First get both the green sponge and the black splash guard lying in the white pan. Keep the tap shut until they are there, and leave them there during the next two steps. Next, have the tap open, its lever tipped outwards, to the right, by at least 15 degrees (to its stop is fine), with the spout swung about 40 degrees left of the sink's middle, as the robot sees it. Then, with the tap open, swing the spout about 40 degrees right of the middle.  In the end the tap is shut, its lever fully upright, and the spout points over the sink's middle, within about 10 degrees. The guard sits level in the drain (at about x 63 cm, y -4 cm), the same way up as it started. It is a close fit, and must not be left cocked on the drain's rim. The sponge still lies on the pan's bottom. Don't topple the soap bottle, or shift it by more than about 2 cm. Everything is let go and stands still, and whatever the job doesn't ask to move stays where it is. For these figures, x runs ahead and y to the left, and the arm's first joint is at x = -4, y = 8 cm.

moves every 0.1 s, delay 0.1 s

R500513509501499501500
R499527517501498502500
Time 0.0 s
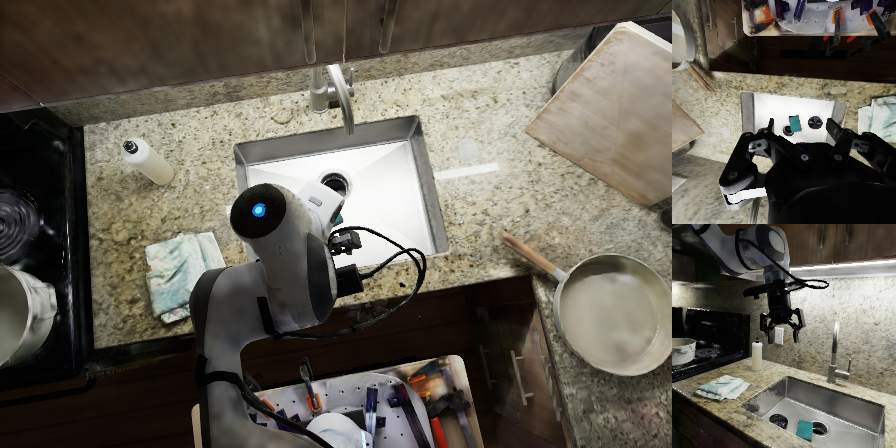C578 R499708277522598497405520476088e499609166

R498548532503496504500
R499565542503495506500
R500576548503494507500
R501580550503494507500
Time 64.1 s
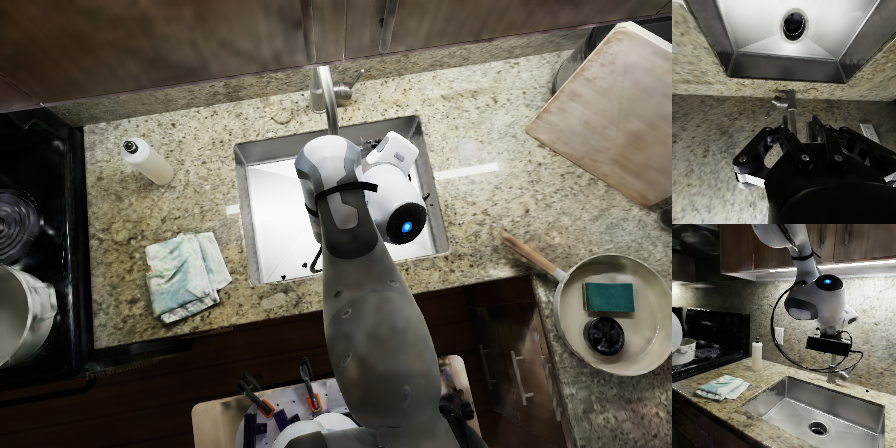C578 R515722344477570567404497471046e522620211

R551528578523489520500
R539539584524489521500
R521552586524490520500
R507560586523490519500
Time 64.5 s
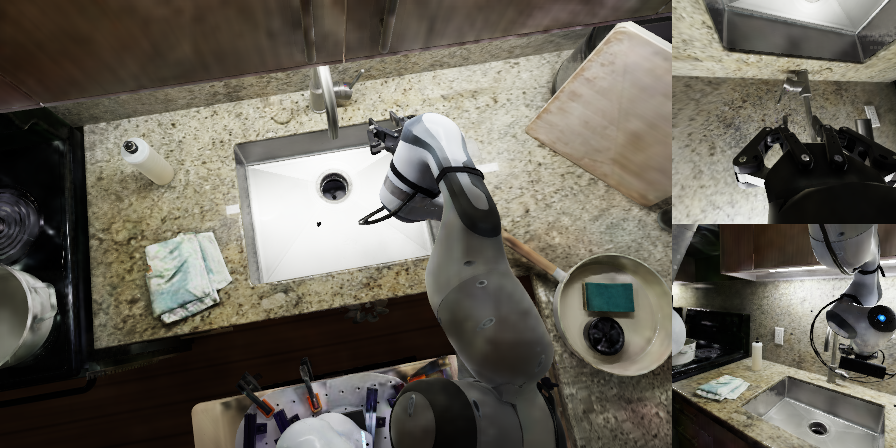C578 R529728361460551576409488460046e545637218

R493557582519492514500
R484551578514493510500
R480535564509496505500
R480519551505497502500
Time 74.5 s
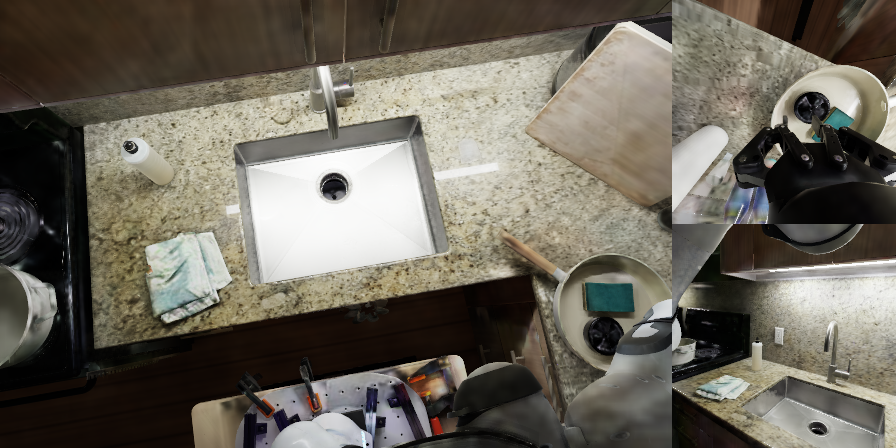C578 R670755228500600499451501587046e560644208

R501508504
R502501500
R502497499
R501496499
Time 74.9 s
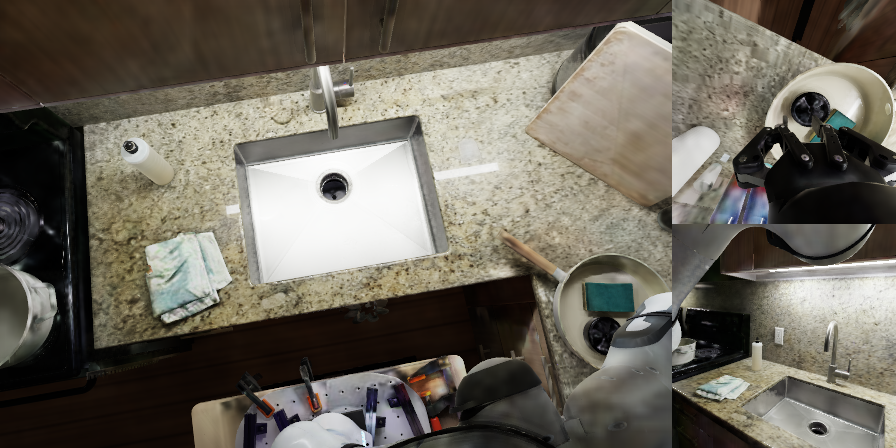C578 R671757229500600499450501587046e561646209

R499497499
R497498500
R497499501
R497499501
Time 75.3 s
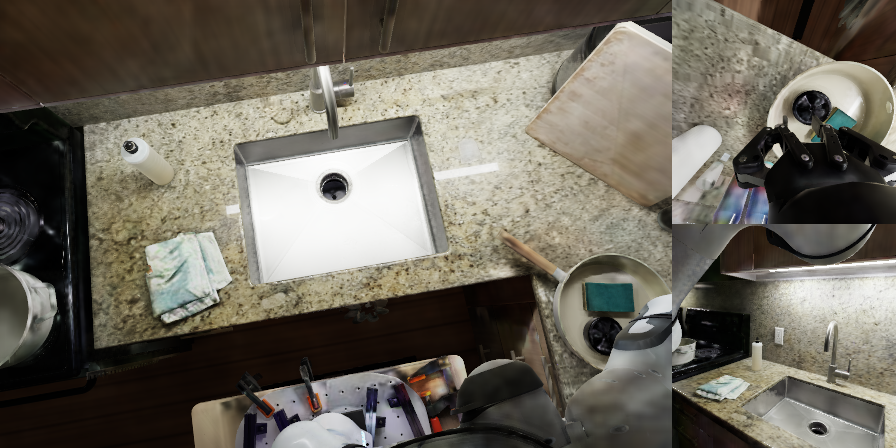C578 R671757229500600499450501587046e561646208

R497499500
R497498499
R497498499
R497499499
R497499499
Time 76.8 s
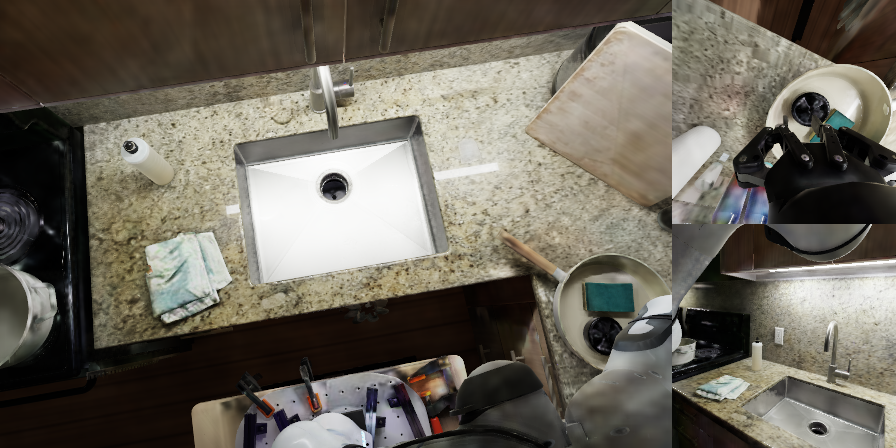C578 R670758229500600500450500586041e561646208

R505529499
R507528499
R508525500
R508522501
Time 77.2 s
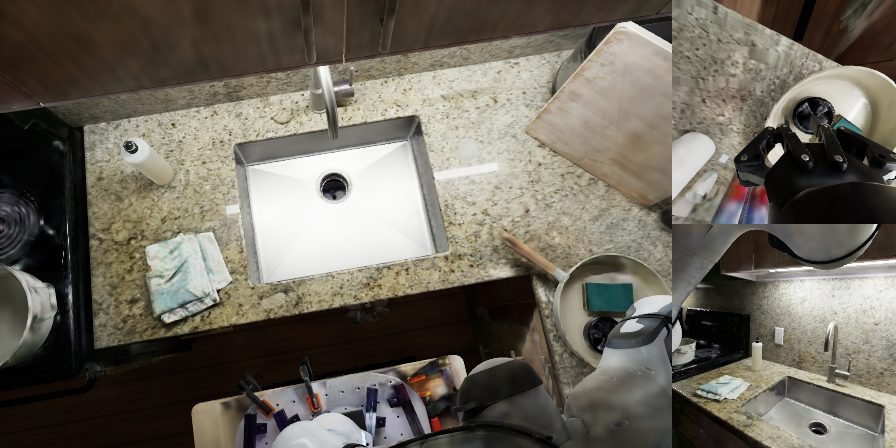C578 R669765228499600499449501586041e562648209

R508517502
R508516502
R509515502
R509516502
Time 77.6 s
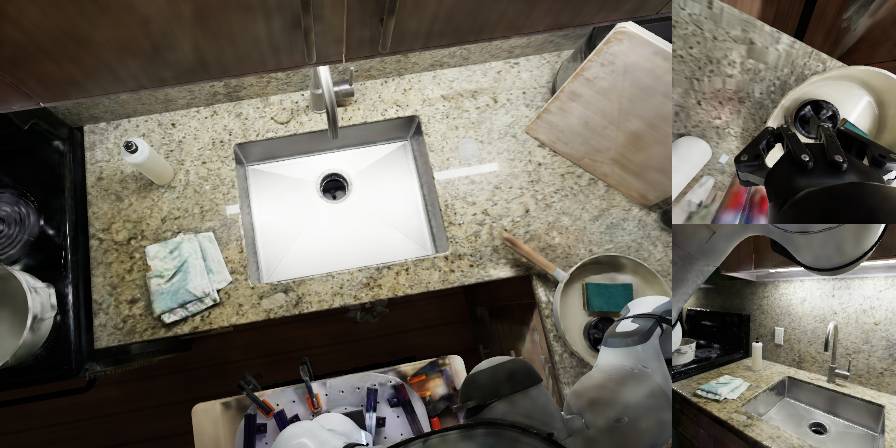C578 R669768228500600498449501586041e563649209

R509516503
R509517503
R509515503
R509512503
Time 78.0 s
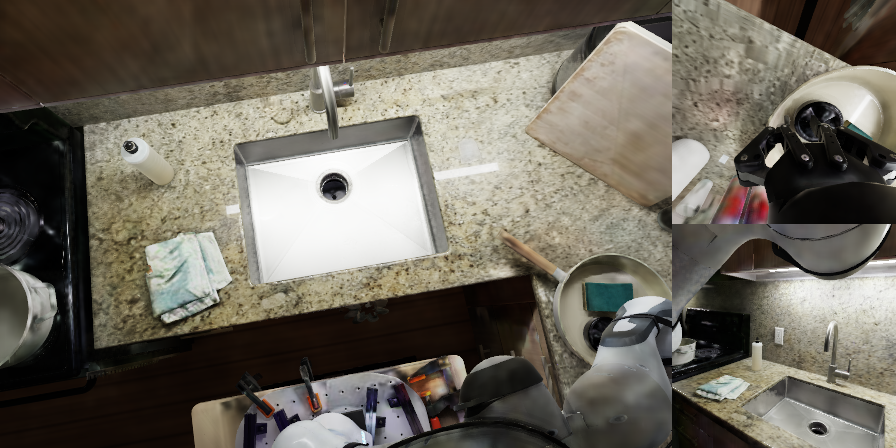C578 R669771228499600498449501586041e564651209

R509510503
R510508504
R510507504
R510507504
R509507503
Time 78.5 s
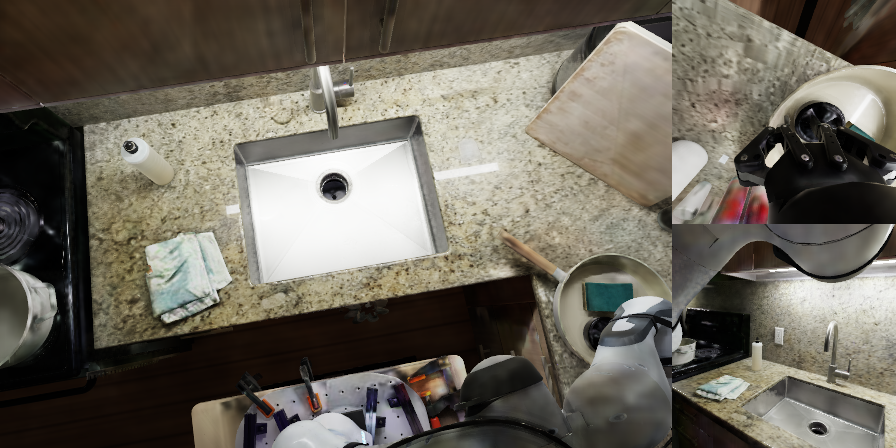C578 R669772228500600499449501586041e565652209

R507506502
R504503502
R502501502
hold
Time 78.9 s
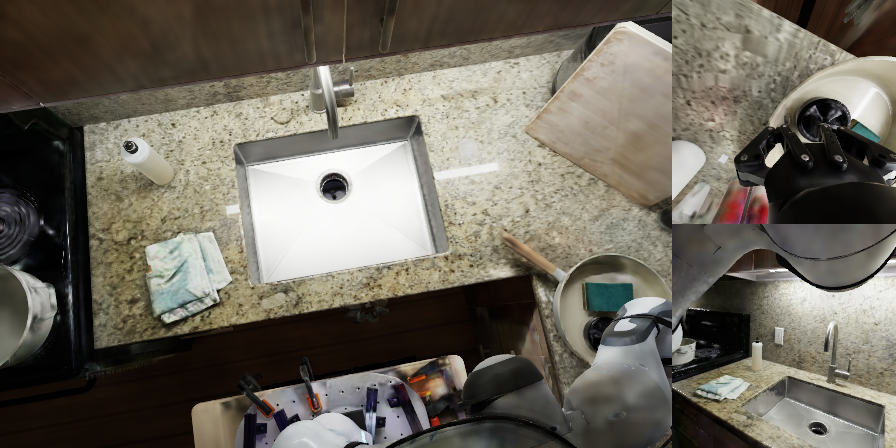C578 R671773228500600500450500586041e566654209

hold
R498499500
R497499499
R497499499
R497499499
R497499499
R497499499
R497499499
R497499499
R497499499
R497499499
R497499499
R497499499
R498499499
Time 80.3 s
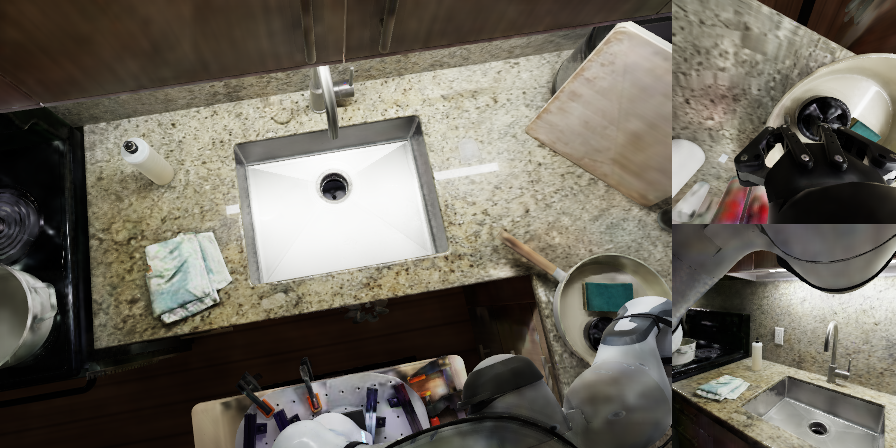C578 R671773228500600500450500586041e566654209

hold
hold
hold
hold
R500498500500500500460
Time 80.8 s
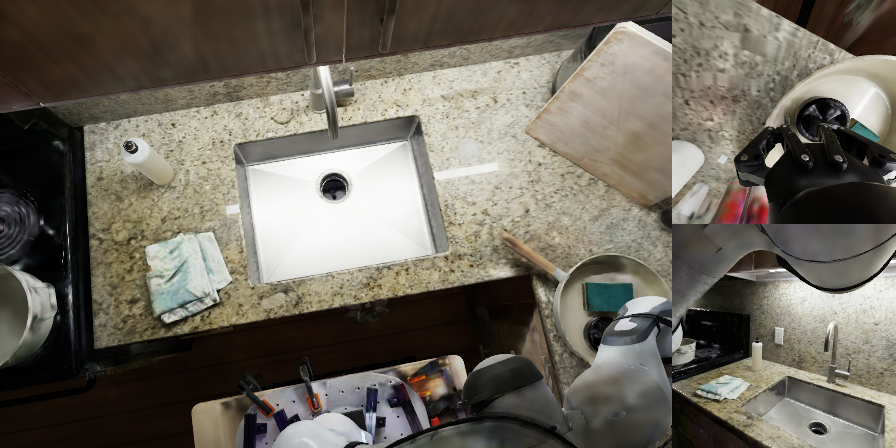C578 R671773228499600500450500586041e566654209

R500498500500500500460
R500498499500500500461
R501499499500500499471
R501500499500500499480
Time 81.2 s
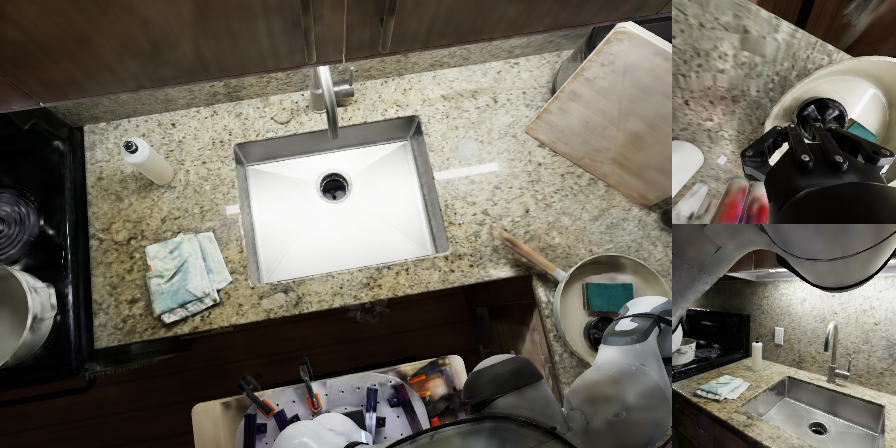C578 R671773229499600500450499586016e566654209

R501500499500500499488
R501500499500500499492
R501500499500500499493
R501483499500500499493
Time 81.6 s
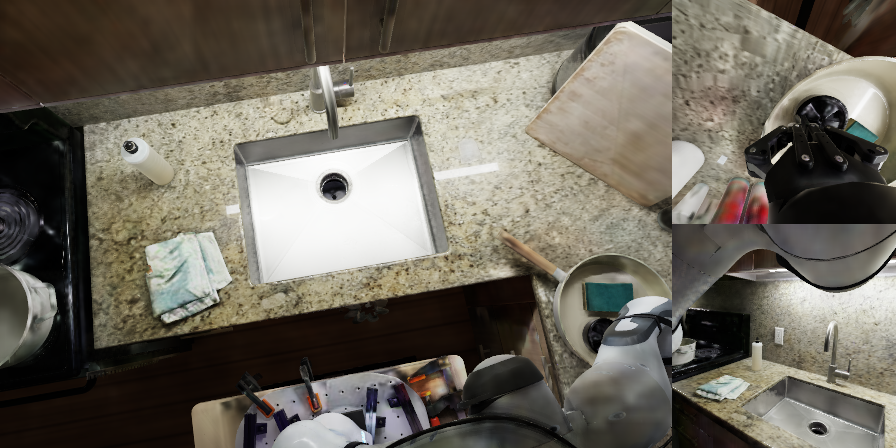C578 R671773229499600500450499586008e566654209

R501466499
R496441502
R489422505
R464430518500495500493
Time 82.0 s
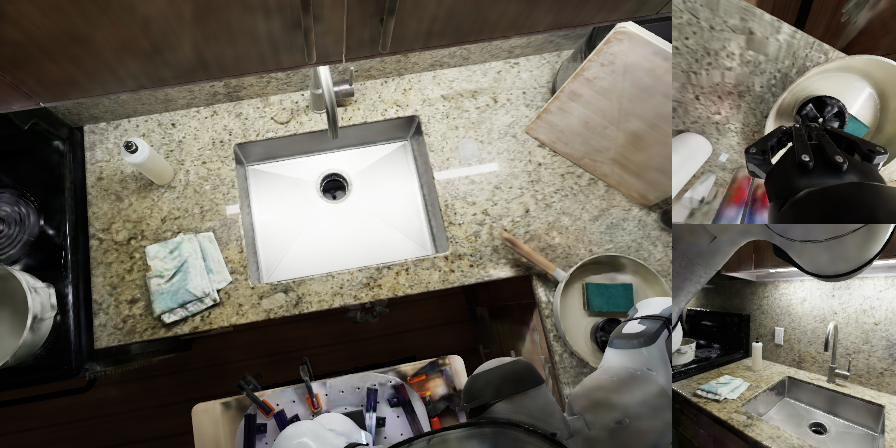C578 R672761229501600502450499587008e562648208

R442446529500492499493
R422474538500490499493
R412494542501488498493
R411505542501488497493
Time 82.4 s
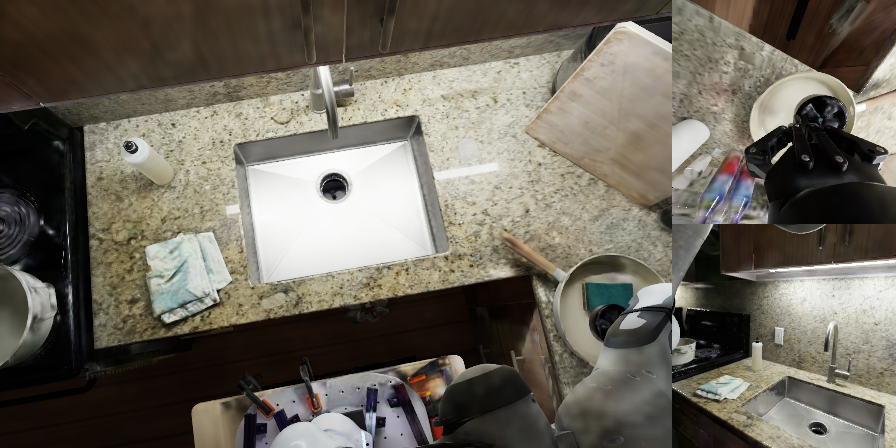C578 R659748239501600504444497583008e552635208

R412507541502488496493
R414505540502488496493
R417501540503488495493
R419499540503489495493
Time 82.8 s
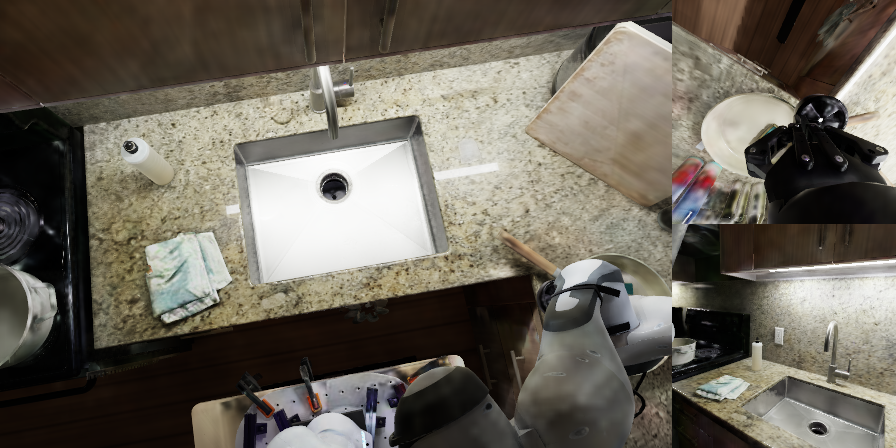C578 R630753255502600507433496574008e538625209

R421499540504489495493
R422499541504490495493
R424500542504490495493
R425500544504491495493
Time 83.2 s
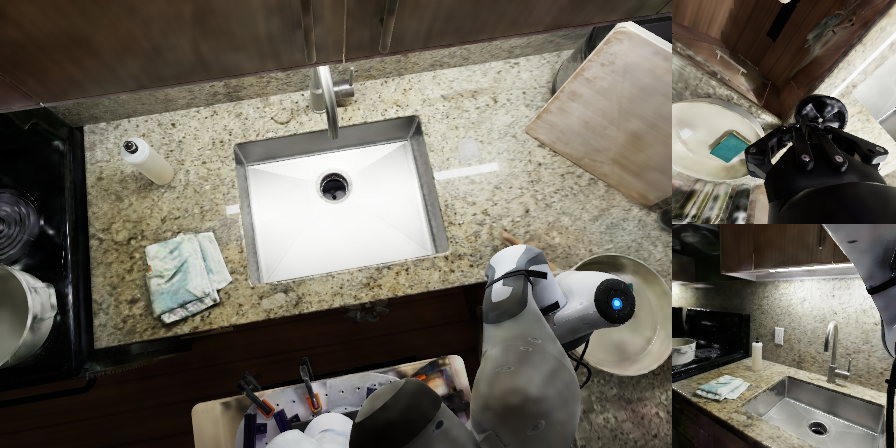C578 R605755268504599512424495565008e527619208

R426500545504491495493
R426500546504491495493
R427500547505491496493
R428501547505491496493
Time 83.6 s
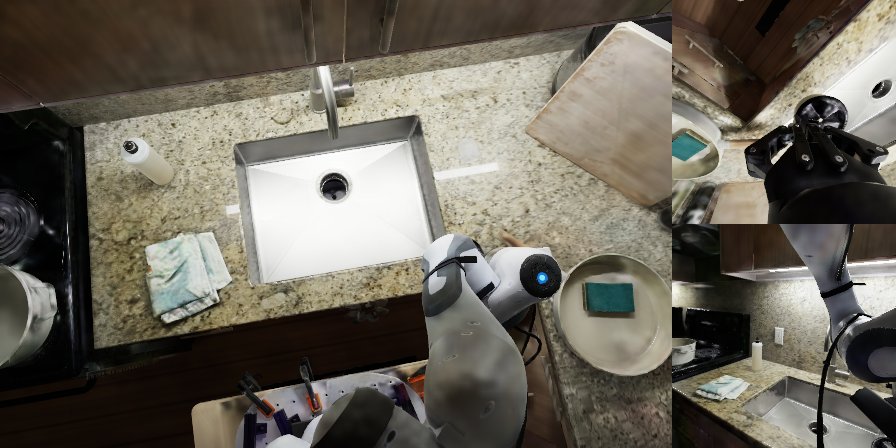C578 R581757282505599516417496555008e519617208

R429501548505491496493
R429502549505491496493
R429502551505491496493
R431508554505491496493
